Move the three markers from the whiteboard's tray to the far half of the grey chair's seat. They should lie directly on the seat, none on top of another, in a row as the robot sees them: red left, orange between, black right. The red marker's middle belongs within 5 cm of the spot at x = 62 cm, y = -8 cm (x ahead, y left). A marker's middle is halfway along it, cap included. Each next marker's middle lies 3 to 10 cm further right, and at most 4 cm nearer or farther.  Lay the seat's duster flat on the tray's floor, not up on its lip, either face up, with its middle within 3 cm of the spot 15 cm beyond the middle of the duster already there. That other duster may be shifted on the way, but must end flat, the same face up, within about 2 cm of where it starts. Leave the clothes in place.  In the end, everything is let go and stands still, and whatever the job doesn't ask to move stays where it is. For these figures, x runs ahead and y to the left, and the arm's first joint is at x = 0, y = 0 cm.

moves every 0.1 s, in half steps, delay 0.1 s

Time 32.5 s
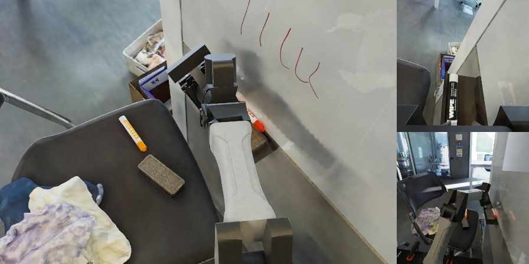C560 R506673375475556579579465550030

R487536518493502499500
R488540514493502499500
R488546508492500501500
R488550505490500499500
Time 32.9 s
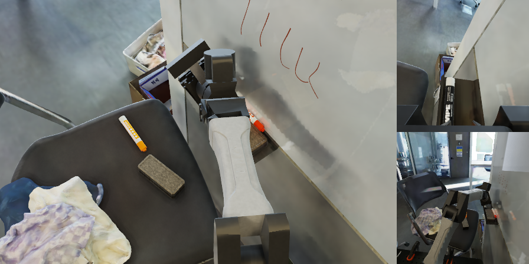C560 R506673378476555580579464549030

R488552505492500501500
R488552505490500499500
R487552503490500499500
R487552503490500499500
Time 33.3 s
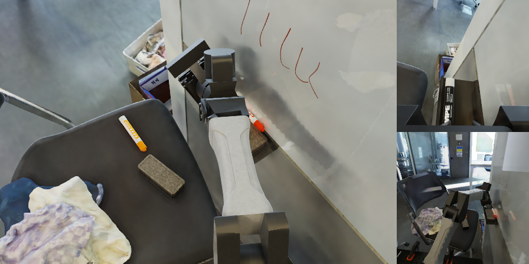C560 R506673378476555580579464549030

R487552500490500499500
R487552500490500499500
R487552500490500499500
R488550498490500499500
R491550495489500501500
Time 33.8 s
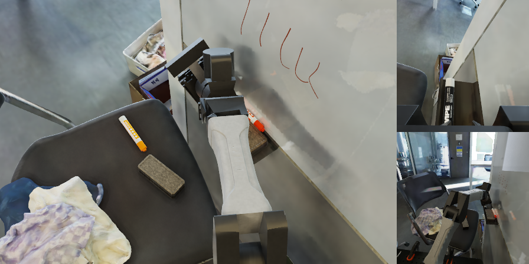C560 R505673379475555580579464549030

R495548493489502501500
R498546493490502499500
R505540494490502499500
R508516494
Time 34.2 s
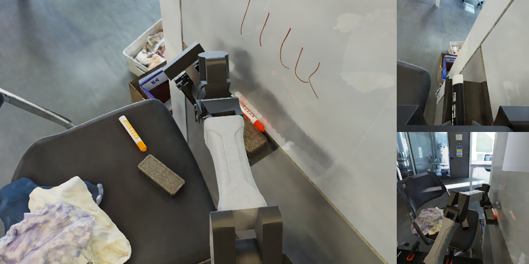C560 R503677379475556579579465550029

R508516494
R507516498
R505516504
R504514508
R501514511
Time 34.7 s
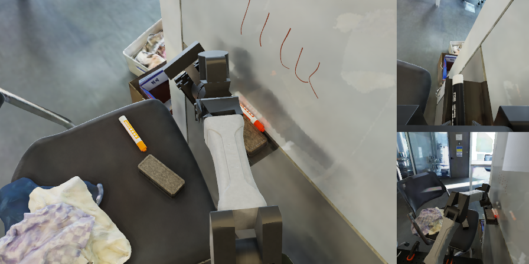C560 R503677380475557578579466551029

R498514514
R498514514
R496512507
R498512506
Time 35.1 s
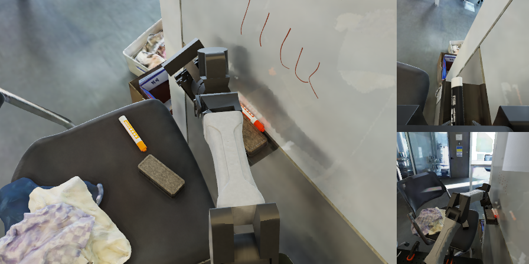C560 R503677382475558578579466550029

R499512502
R499512502
R497514500
R497512500
R497514500
R499512502
R497514500
R499512502
R497514500498500499470
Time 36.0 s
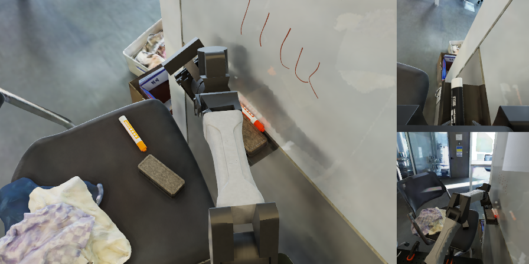C560 R503677382475558578579466550029

R497512500498500499470
R503510500498502499484
R504508501498502499485
R504508501498502499485
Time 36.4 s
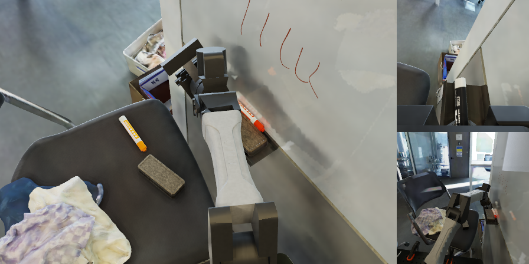C560 R502678382475558578579466551016

R503508500
R503508500
R503508500
R504508501
R504508501
R504508501
R503508500
R503508500
R504508501
R503486500503502500490
R503464500507502501490
R501440498510500501490
R501414496514500502490
R501394496519500503490
R501374493522500502490
R501374493522500502490
R499376494522500502490
R500376497524500502490
R500376497524500502490
R500376497524500502490
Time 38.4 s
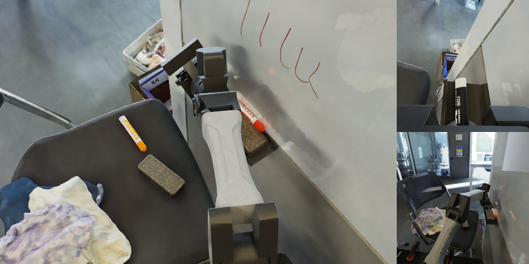C560 R503678381476559577579466551016

R498378496523500504490
R498388496522500502490
R498412499517500501490
R498444499512500502490
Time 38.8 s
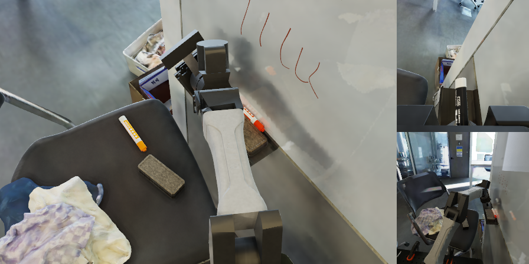C560 R502666381475552582580463548016

R499476502
hold
R502504501
R502504501
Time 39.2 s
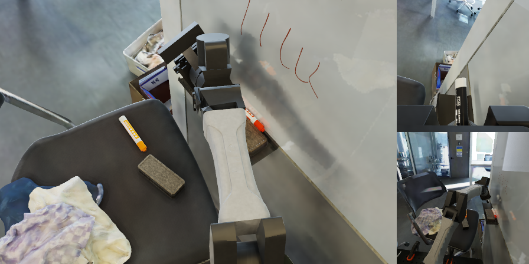C560 R502662381475550583580462547016

R502504501
R502504501
R502504501
R500504500
R500504500
R500504500
R500504500
R500504500
R500504500
R500504500
R500504500
R500504500
R470500498502496504490
R440496497504492508490
R414504491503488513490
R401514485500486516490
R400524479496486517490
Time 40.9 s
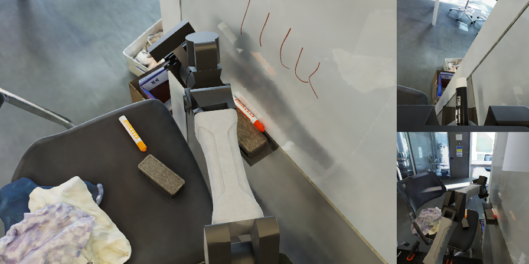C560 R492660382470543585580463548016

R433522481494488513490
R442534485492490516490
R442552488492492519490
R433574486486492523490
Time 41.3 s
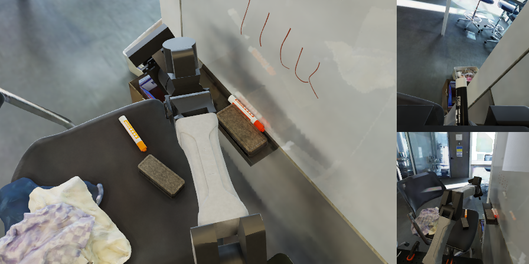C560 R482660382462538584581468550016

R442578483483490517490
R444592482482490516490
R453614487479492516490
R457644485472494515490
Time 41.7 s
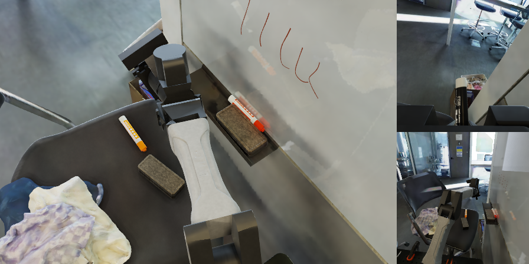C560 R474663381456534583582476553016

R466640485471494510490
R476648482469494506490
R486646483472496505490
R492650485472498505490
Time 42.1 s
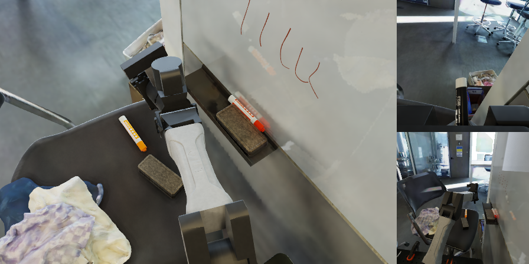C560 R470675381454537580582485555016

R496636483473498501490
R501642480472498500490
R507642480473500501490
R509644479472500503490
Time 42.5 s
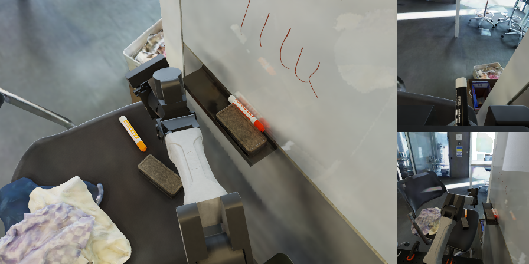C560 R470687381453542578583490555016

R508632478473498501490
R508626475474498500490
R509614476477498499490
R511606478480500499490
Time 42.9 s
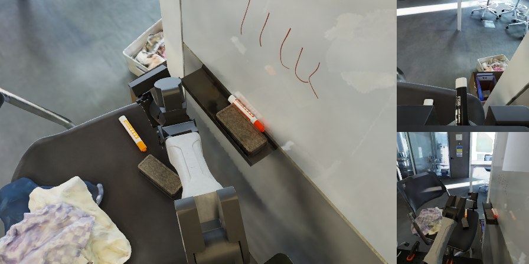C560 R469698380453546575583494556015

R512600476480500499490
R512598476480500499490
R514594477481498497490
R514594477481498497490
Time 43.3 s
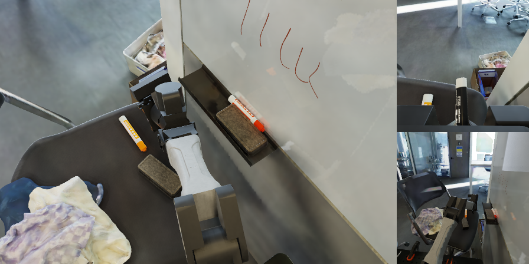C560 R469702379453548574583496555015

R514590477481498497490
R514586477481500497490
R514584477483500499490
R515584476484500497490
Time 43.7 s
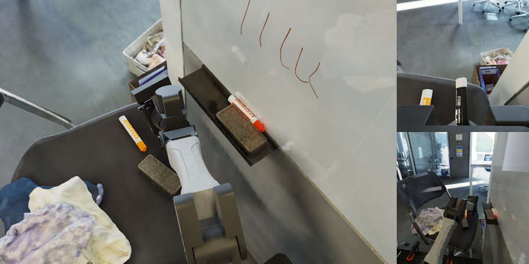C560 R469705379453550573583497556015

R514580477484498497490
R515578476483498496490
R514574477484498497515
R514570477484500497515
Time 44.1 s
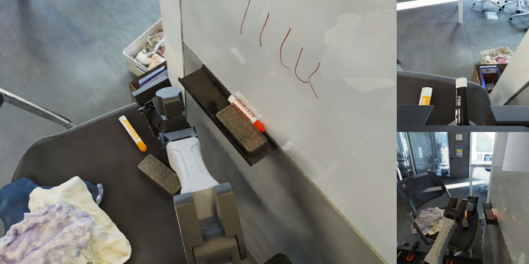C560 R469707379453550573583497556016

R514570477484500497514
R515570479484500497500
R514564480486500498500
R511548483488500498500
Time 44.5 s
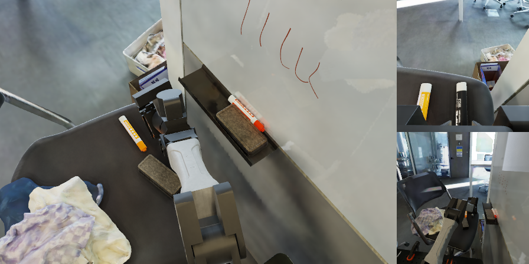C560 R470712377453553571583499556029

R505522491494500501500
hold
hold
hold
